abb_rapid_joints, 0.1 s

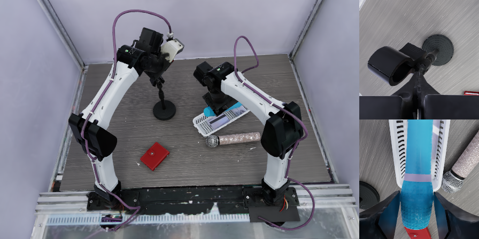R joints 35 106 99 -77 20 94, 318 -108 155, 27 -22 -94, -85 -52 -12, 45. L joints -29 108 120 -63 -3 22, 413 105 269, 57 -27 -77, -68 -68 -27, 0. Camera -196 -2 953, 51 4 -86, -1 -100 -5
T_ROB_R: MoveAbsJ [34.8,106.3,99.4,-77.4,19.9,94.5], vmax, fine, tool0;
T_ROB_R: g_MoveTo 45.0;
T_ROB_L: MoveAbsJ [-29.1,108.1,120.1,-62.6,-2.8,22.4], vmax, fine, tool0;
T_ROB_L: g_MoveTo 0.0;

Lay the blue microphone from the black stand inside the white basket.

T_ROB_R: MoveAbsJ [35.5,106.8,97.1,-73.7,20.9,95.8], vmax, fine, tool0;
T_ROB_R: g_MoveTo 27.9;
T_ROB_L: MoveAbsJ [-29.1,108.0,118.5,-61.6,-2.9,22.3], vmax, fine, tool0;
T_ROB_L: g_MoveTo 0.4;
